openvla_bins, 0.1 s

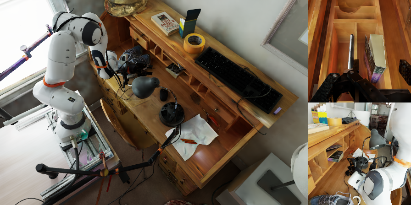R -17 -213 1367, 99 12 -5, -2 50 86, 67. Camera 1446, 0 -50 -86

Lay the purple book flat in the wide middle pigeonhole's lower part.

done
